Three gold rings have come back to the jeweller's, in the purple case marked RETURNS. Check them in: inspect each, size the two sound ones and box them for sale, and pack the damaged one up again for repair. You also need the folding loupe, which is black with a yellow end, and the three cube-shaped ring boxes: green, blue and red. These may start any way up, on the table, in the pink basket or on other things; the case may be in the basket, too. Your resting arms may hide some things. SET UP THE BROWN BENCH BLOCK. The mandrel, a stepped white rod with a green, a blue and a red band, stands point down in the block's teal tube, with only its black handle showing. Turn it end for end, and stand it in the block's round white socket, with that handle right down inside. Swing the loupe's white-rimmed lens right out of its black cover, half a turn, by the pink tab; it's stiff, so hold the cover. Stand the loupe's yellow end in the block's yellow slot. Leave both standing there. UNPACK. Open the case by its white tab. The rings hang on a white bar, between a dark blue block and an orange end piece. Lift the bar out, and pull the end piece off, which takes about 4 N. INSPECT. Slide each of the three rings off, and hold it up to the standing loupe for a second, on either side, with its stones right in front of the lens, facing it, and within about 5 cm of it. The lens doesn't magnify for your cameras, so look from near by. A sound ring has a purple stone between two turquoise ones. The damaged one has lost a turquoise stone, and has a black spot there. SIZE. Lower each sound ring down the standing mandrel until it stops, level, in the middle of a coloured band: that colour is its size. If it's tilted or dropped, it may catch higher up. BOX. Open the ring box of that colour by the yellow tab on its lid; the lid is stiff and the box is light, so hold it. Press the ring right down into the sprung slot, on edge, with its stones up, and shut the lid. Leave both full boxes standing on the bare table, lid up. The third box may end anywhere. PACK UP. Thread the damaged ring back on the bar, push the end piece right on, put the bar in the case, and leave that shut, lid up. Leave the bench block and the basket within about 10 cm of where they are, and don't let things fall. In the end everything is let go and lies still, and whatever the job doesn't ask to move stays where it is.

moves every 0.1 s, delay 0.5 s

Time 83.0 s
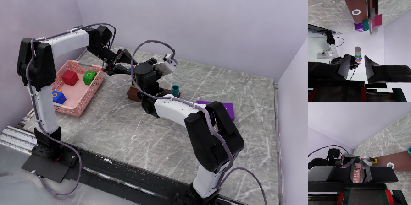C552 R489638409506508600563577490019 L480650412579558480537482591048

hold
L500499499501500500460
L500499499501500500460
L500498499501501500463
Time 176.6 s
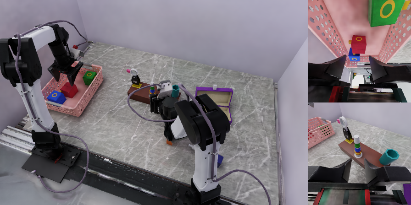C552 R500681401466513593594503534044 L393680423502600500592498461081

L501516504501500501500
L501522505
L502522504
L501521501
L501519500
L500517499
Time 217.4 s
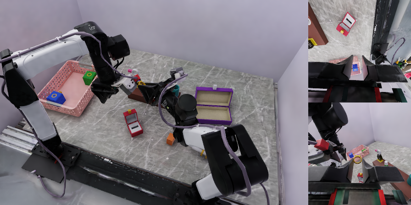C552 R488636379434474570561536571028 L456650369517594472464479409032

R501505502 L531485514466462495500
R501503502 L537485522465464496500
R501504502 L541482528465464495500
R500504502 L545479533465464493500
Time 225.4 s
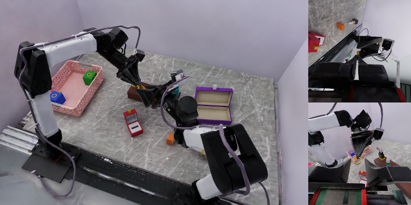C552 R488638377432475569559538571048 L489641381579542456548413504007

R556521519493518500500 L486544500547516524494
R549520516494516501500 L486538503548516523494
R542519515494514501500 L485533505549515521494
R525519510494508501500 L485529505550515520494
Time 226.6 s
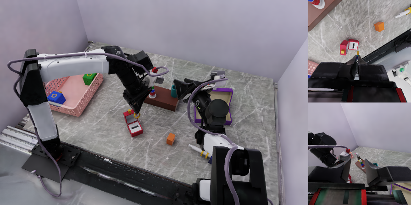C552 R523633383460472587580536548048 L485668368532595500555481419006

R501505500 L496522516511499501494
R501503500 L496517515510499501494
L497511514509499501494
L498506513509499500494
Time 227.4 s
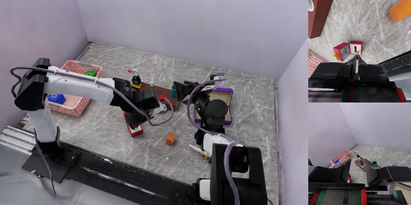C552 R524637384461475589580538546048 L482684363522594527539517409006

L497500509506499501494
L499500506504499500494
L499500504
hold
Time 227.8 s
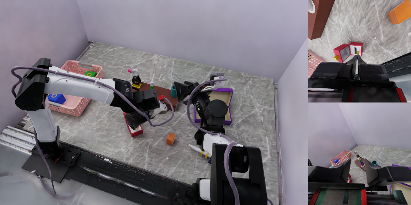C552 R524637384461476589580539546048 L483685364522593528539518410006

hold
hold
hold
L501502499501500500494
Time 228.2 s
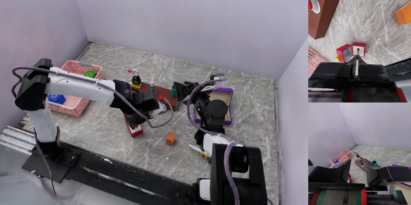C552 R524637384461476589580539546048 L482685366521592533540523411006

L501504500
L501506499
L500507499501499501494
L501507498
L502506496
L503506494498501500494
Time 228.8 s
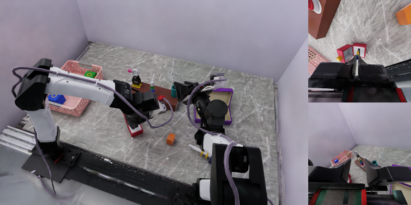C552 R524637384461476589580539546048 L482685367521592534540524411006

L505505492496501498494
L504506493491501496494
L503506493487502494494
L502505494483502493494
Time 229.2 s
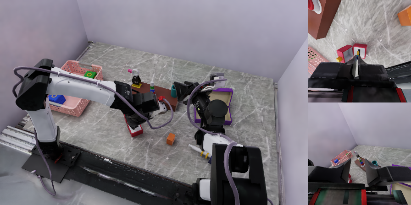C552 R524637384461476589580539546048 L482687367521591535540525412006

L501502496481502491494
L501498496481502491494
L501497497483502491494
L501497497487502492494
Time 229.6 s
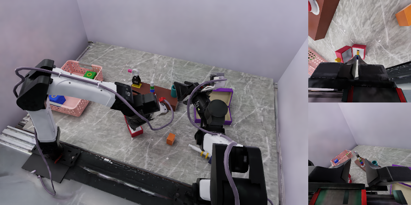C552 R524637384461476589580539546048 L483688366522591534539524411006

L500499496492501494494
L500502497495501496494
L500504498497500498494
L500504498
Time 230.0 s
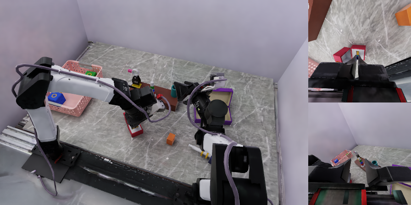C552 R524637384461476589580539546048 L482690367526594521541509409006

L500504498
L500504498
L499504498
L500504498
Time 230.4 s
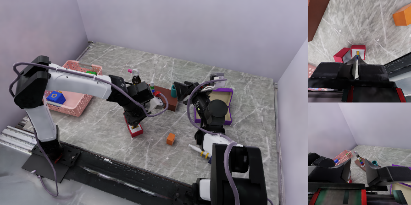C552 R524637384461476589580539546048 L482690368530594516541502409006

L500504498
L500504498
L500504498
L500504498497500499516
L500504498497500499516
L500504498497500499515
L501501498
L502499498
L502499498
L501499498
L491484497500499504500
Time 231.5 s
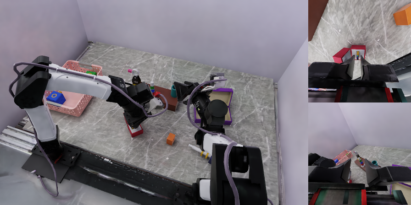C552 R524637384461476589580539546048 L481690368530594516541502409020

L481468495500498509500
L481451495495490509514
L486437496491483506514
L489447500484471505510
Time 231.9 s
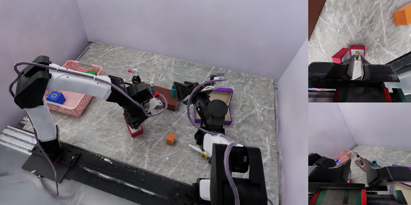C552 R524637384461476589580539546048 L481691367530594514541500409021

L486465502479463506500
L482484502474459510500
L482496500471458513500
L485498498469458513500
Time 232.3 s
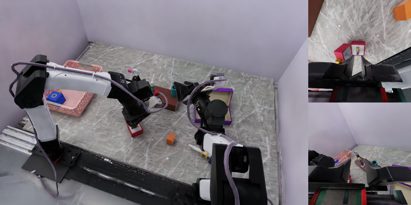C552 R524637384461476589580539546048 L480685367525596512543499410030

L487493499470458511500
L489489499471458510500
L491487500471458510500
L492488500470458510500
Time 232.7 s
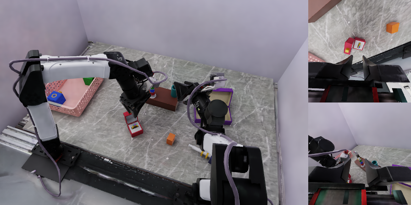C552 R524637384461476589580539546048 L479673371522597504570487430035

L492489500469458510500
L491490501470460510500
L491490503472461509500
L492490503475465509500
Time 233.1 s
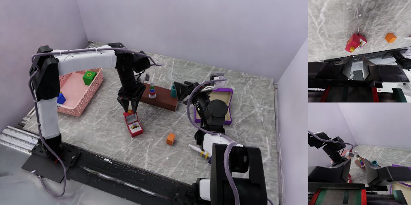C552 R524637384461476589580539546048 L477674375516598486593480468035

L492491502477469508500
L493493496481479507500
L495495490485487506500
L496497486489494506500
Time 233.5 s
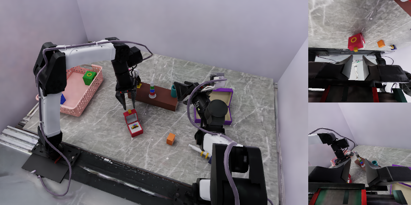C552 R524637384461476589580539546048 L475673380520593469598483512035

L496497485490497505500
L495498486491498505500
L495498486492498505500
L495498488493499505500
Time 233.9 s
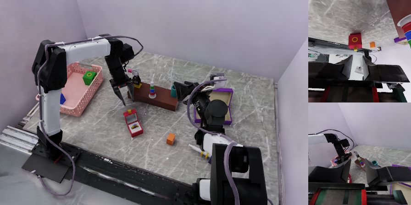C552 R524637384461476589580539546048 L474672384527589462591489540035

L496498491495499504500
L497499495497500502500
L499499497
hold
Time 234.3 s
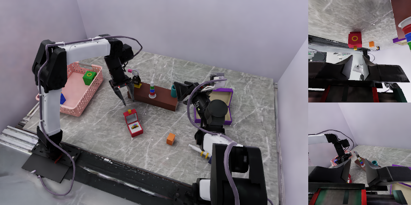C552 R524637384461476589580539546048 L474671384527587460590492544035

hold
hold
hold
L503508499
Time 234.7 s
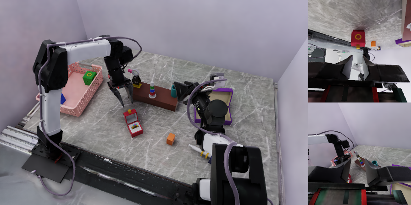C552 R524637384461476589580539546048 L472671381525586455589498545035

L505514498502501499500
L506518498
L507515501503500498500
L507513503504499498500
L506512504503499498500
L505512503503500498500
L505511502
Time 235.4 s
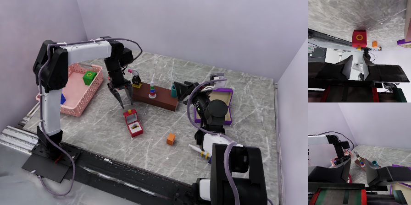C552 R524637384461476589580539546048 L472672380524586454589499545035

L504512502502500499500
L504512501
L504509503
L504507503
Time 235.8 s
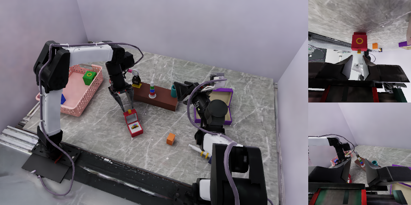C552 R524637384461476589580539546048 L473676379523586454590500545035

L504505504
L504504504
L503503504
L503503504
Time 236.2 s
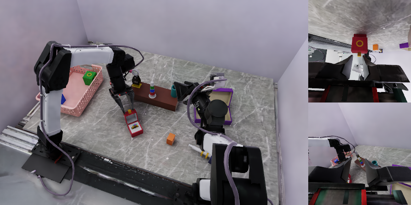C552 R524637384461476589580539546048 L473679378523586454590500544035

L503503503
L502503502
L501502501
hold
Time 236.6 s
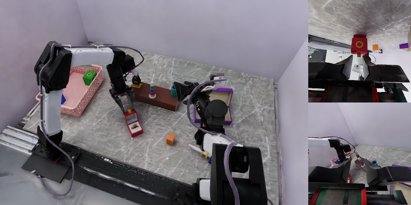C552 R524637384461476589580539546048 L473680378523586454590499544035

hold
hold
L499500500500500500465
L499500500500500500465
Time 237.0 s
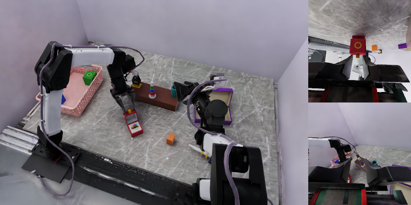C552 R524637384461476589580539546048 L474680379524586455590498545035

L499500500500500500477
L499499500500500500490
L499499500500500500490
L499499500500500500490
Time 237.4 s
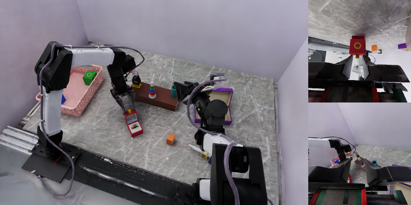C552 R524637384461476589580539546048 L474680379524586456589498545029

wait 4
L500501502512501507490
L500503504523503513490
L503501502535506517490
L505499501544509519490
L506499501548509519490
L506499503548507517490
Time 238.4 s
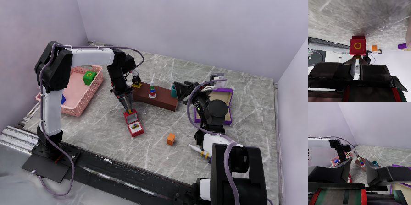C552 R524637384461476589580539546048 L474681379524586456589498545011

L505499504549506514490
L505499504548506511490
L506501503549507508490
L508501501548508505490
